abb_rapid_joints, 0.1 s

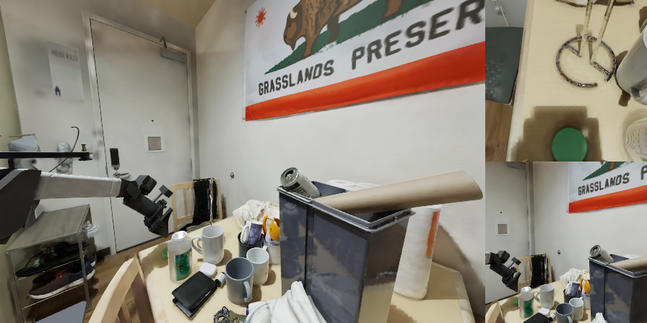R joints 40 123 105 -36 26 31, 435 295 109, 68 0 -73, 1 -100 1, 74. Camera 320 -370 474, 62 77 -12, 78 -63 0
MoveAbsJ [40.1,122.8,105.0,-36.3,26.1,31.1], vmax, fine, tool0;
g_MoveTo 74.0;

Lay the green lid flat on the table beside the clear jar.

MoveAbsJ [40.1,123.8,105.4,-37.2,26.1,31.0], vmax, fine, tool0;
g_MoveTo 73.7;
